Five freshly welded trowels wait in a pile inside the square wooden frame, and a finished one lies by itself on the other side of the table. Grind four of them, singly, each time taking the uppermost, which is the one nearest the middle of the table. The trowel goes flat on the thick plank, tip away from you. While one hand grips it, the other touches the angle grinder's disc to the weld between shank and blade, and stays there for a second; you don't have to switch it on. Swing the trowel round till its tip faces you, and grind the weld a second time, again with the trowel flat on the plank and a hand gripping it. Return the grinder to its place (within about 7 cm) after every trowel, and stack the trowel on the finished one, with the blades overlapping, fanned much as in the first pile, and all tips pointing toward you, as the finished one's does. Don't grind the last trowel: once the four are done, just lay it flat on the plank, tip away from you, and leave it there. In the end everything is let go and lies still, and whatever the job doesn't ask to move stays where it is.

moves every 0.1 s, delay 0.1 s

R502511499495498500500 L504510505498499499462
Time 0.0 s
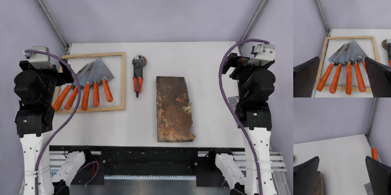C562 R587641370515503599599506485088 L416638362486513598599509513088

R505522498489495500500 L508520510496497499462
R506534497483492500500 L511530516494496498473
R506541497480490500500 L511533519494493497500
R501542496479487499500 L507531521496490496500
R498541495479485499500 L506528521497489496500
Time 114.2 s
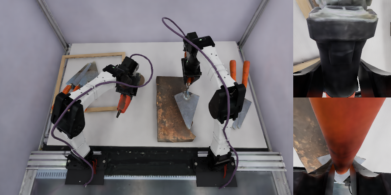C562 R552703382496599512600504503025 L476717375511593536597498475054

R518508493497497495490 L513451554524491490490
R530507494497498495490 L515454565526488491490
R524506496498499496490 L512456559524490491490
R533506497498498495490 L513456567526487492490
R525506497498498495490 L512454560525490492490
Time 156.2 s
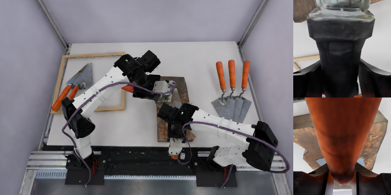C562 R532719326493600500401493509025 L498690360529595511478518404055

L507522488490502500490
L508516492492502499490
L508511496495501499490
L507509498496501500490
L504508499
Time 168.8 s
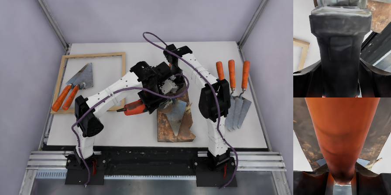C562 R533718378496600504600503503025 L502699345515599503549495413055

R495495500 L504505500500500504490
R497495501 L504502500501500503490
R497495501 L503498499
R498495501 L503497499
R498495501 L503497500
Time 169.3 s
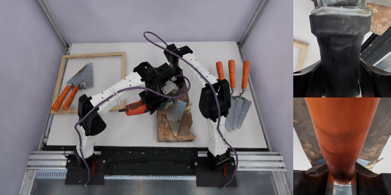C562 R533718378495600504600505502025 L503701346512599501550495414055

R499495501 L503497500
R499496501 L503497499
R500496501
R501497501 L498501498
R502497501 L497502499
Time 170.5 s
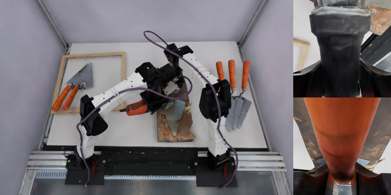C562 R532717378493600505600507503025 L504700345511599503550497413055

hold
hold
hold
hold
R500503500499500499490 L503505503502501495490
R499505500499500497490 L506510505503501491490
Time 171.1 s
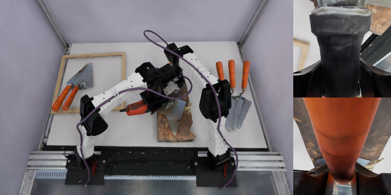C562 R533716378494600506600506503025 L504700345511599503550497413055

R499505500 L507514506504501489490
R497505498 L506509505504501488490
R494505497 L508506505504502488490
R494505497497500501490 L509505506504502489490
R493505497497500501490 L510506507503502490490
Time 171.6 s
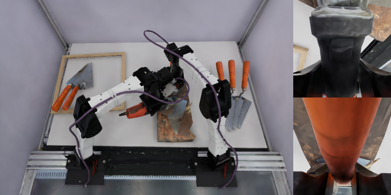C562 R534717379498600508600502502025 L504706346516599505550496413055

R493505497497499502490 L511507507503502490490
R493505497497499502490 L512508508503502490490
R492505497497499502490 L512508508503502491490
R492504497498499502490 L513506508503502491490
R493503496498499503490 L513505508503502492490
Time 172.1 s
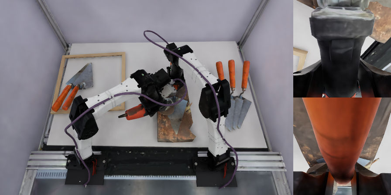C562 R535717380499600507600501502025 L503708345519598506550496413055

R493503496498500502490 L513505508503502492490
R493503496 L513504508502502492490
R494503496 L513504508502502492490
R494503496 L513504508502502492490
R494503496 L514504508503502493490
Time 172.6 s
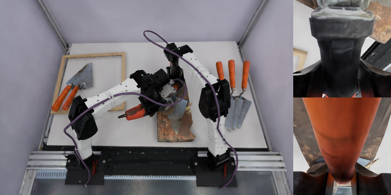C562 R534717380499600507600501502025 L503708346520598506550495413055

R494503496 L514503507503502494490
R495503496 L514500507503501494490
R499503498 L511498505503501495490
R510503502500502497490 L505497502
R518503506501503495490 L500498499
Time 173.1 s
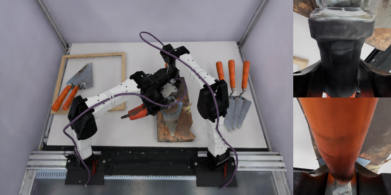C562 R528717377492600505600508505025 L507710348527596508548494412055

R516503505501502495490 L498498499
R515503505501502495490 L498498499
R514503504501501495490 L498498499
R510503502501500496490 L498498499
R505503499500499497490 L498498499
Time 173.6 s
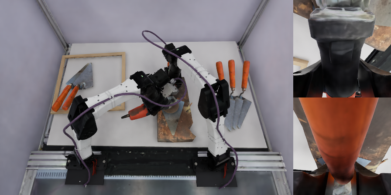C562 R531717379494600505600506502025 L507710348527596508548494412054

R502502498 L498498500
R501501498 L497498500
R501501498 L498498500
R501501499 L498498500
R501501499 L498498500
R502501499 L499498500
R502501499 L500498501
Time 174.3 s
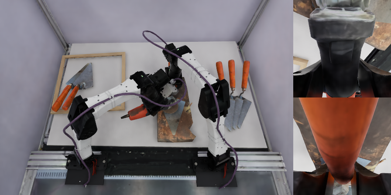C562 R532717379495600506600505501025 L506710347526596508548494412054

R501501499 L501498501
R501501499 L501498501
R501501499 L501498501
R502501499 L500498500499500502490
R502501499 L500498500498500504490
R501501499 L500498500498500504490
R501501499 L501501501498500503490
L502505501498500503490
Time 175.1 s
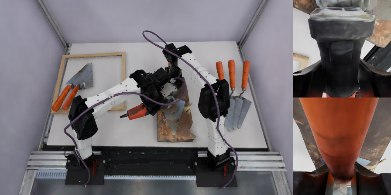C562 R532717379495600506600505501025 L506708347524597508548495412054

R502501499 L500508500497500503490
R502501499 L501508500497500503490
R501501499 L501506501498500503490
L501503500
R501501499
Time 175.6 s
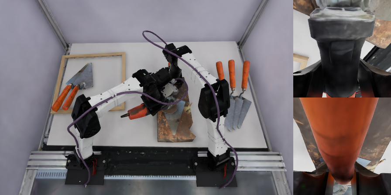C562 R532717379495600506600505502025 L506710348521598505548494413054

R502501499
R502501499
R501501499 L498500499499500501490
hold
hold
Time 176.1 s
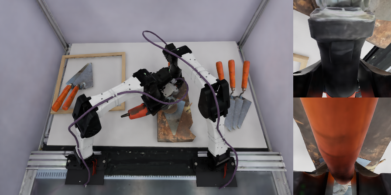C562 R532717379495600506600505502025 L506709348521598505548494413054

R502501499
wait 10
R501501498
L497490492
L494481484
R501501498 L482477489501493499490
R501500498 L471475494502487496490
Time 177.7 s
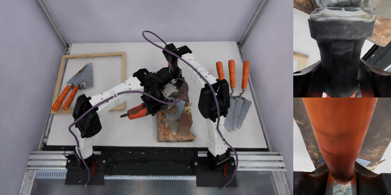C562 R532717379494600506600505503025 L505709347520598504548494413054

R501500498 L460477505504479493490
R502500499 L451479512506474492490
R502500499 L447484521507470491490
R502500498 L452490528509469491490
R501500498 L459496530510470491490
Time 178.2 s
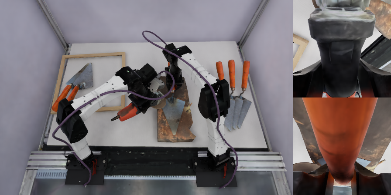C562 R532717379494600506600505503025 L491704349522597510566493425054

L464498531511471491490
R502488498 L473498537512472491490
R503475498 L479497544514473490490
R515470498500499498490 L489496551515475490490
R522466502502498500490 L497495557517476490490
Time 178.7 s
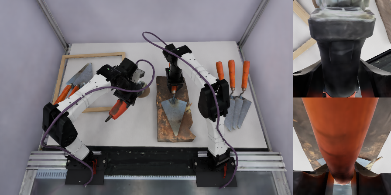C562 R534717377499600503600501503025 L477705359521595523586493450054

R529471506504498502490 L504495559517479492490
R537474508506498503490 L510497562517480492490
R539475508507497503490 L514498567516481493490
R539475506508495503490 L517496572518481493490
R536475508510494504490 L517490577520481493490
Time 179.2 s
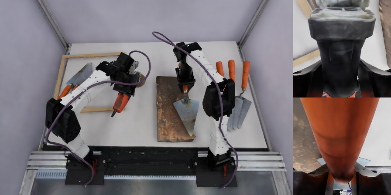C562 R550715376506600497600494506025 L476708372518593533594493468054

R536477508510494504490 L515485579522480493490
R537479510511494503490 L514481579523480493490
R538480512511494503490 L512481579524479493490
R538484514512494502490 L511482578524479494490
R538487515512494502490 L510482578523479495490
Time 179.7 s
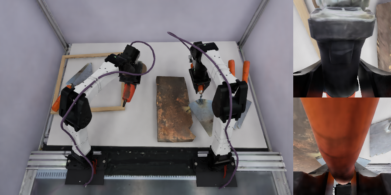C562 R568713374509600496599492512025 L481711390513590542598494483054

R535496517512495501490 L509486577523480495490
R531502520513495501490 L508488575523481495490
R518500521513496502490 L503485561522484496490
R513501524514497502490 L500487553520487496490
R510499526515497502490 L499486547520489496490
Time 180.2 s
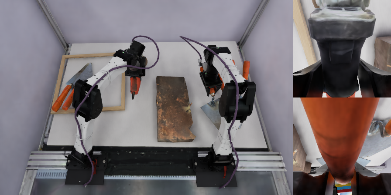C562 R582719373511599495598490517025 L485718404507587548600495495054

R511501525514498502490 L500484546520490496490
R510500523513499502490 L502482547521490496490
R509497524513500502490 L502481546521491496490
R506496523513500501490 L501479544520491496490
R504496523512500502490 L501477543520491496490
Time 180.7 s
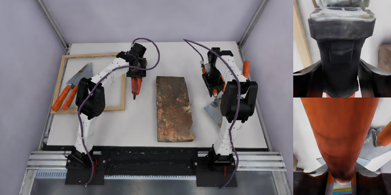C562 R587724375512599497597489520025 L485724407505588547600496497054

R504496522511500502490 L500474543520492496490
R504496522511501502490 L500474543521492495490
R505497521511501502490 L500474543521492495490
R503498520510501502490 L500474542521492496490
R501496519510501502490 L500474540520492496490
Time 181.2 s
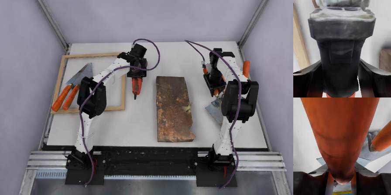C562 R589726376512599499597488521025 L486726409505587548600495498054

R499494520510501502490 L499475537519492496490
R498493519510501502490 L498474536518492497490
R498492519509501502490 L498472535519492497490
R498492519509502502490 L499471536519492496490
R498492519509502502490 L499471536519492496490
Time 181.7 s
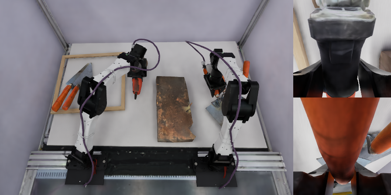C562 R590726376512599500597488522025 L486727410505587549600495498054

R498492518509502502490 L499471535518493497490
R498492516508502502490 L499473532517494497490
R498492513507501502490 L501474527515495497490
R498492509505501501490 L504476522513497496490
R498494505503501501490 L507478517511499496490
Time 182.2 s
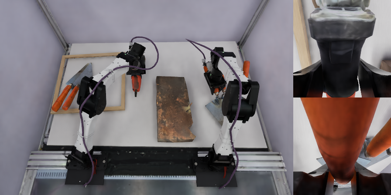C562 R590726380511599506597488521025 L483726415502583555600496503054

R498495501 L509481512509500496490
R498496499 L508483508507501497490
R499497498 L506485505505501498490
R499497498 L504488502503501498490
R500497498 L503489501502501498490
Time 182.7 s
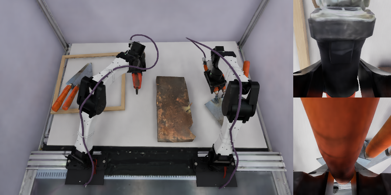C562 R589725381511599507597488520025 L484724418502580560600494504054

R500498498 L503489501
R500499498 L503489501
R500501498 L503489501
R500502498 L502490501
R500502498 L502493501
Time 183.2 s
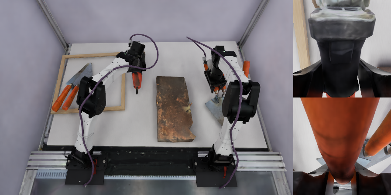C562 R589724381511599509597488520025 L484722418503579561600493504054

R500502498 L502496501
R500502498 L502501501
R500501498 L502504500
R500501498 L501505499
L501505499
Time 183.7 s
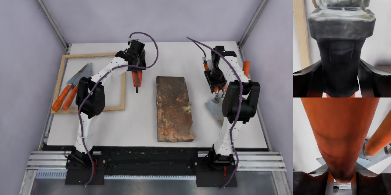C562 R589724381511599508597488520025 L485720419504578563600492504054

L501505499
L501505499
L501505499
L500505499
L500504500
L500504500
R500505500 L500514499498500501490
R500510500 L500524499496501500490
R501513500 L500532499495501500490
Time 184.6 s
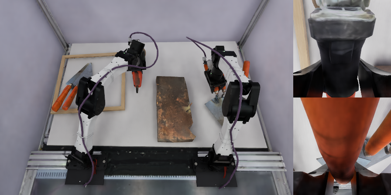C562 R589724381511599508597488520025 L485720419504578562600491504054

R501514501 L500538499494501500490
R501513504 L500543499493501500490
R501510505 L498544498493500501490
R501512505 L497548497492500502490
R501513504 L495552497491500502490
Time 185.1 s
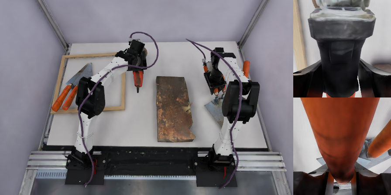C562 R589726380510599507597488520025 L487719419508578562599488502054

R501515503499500501490 L495555497490500503490
R501514503 L494555496490500503490
R501516503 L494555496490500503490
R501519503 L494552496490500503490
R501521502 L494549496491500503490
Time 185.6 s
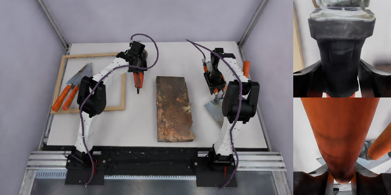C562 R589727380511599508597488520025 L487724419508580560599488502054

R501520502 L494546497492499503490
R501518502 L494542497492499502490
R501516502 L494540497493499502490
R501515502 L494538497493499502490
R501515501 L494538497493499502490
